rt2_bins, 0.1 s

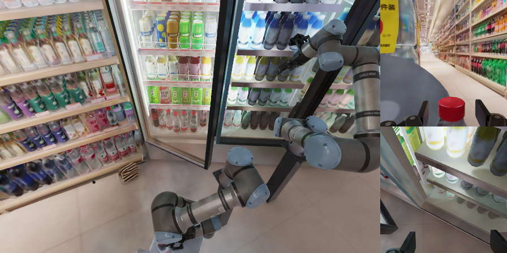R 266 -176 617, 48 1 -87, 0 -100 -1, 88. L -69 697 5, 14 99 3, 99 -14 0, 60. Camera -378 680 1166, 63 -29 -72, -42 -91 0

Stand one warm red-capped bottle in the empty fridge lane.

0 129 138 124 128 129 139 116 128 125 140 128 128 128 79
